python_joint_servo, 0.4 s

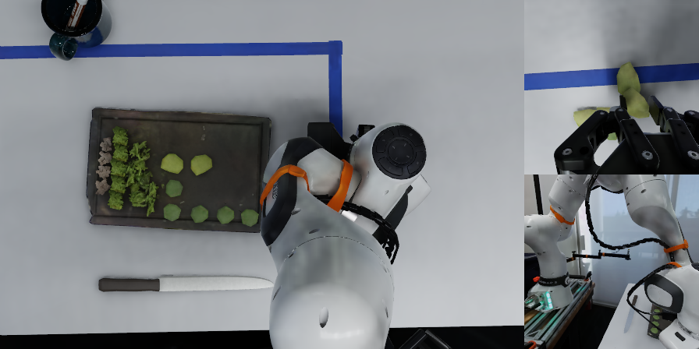R joints -4 39 -16 -123 28 160 59, 508 -215 24, 2 -1 -100, 98 -20 2, 36. Camera 450 -32 1117, 7 -1 -100, -15 -99 0
arm.servo_j([-0.066, 0.688, -0.281, -2.139, 0.487, 2.791, 1.025])
arm.gripper.move(0.036)

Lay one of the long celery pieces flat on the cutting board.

arm.servo_j([-0.003, 0.588, -0.305, -2.197, 0.375, 2.740, 0.949])
arm.gripper.move(0.000)
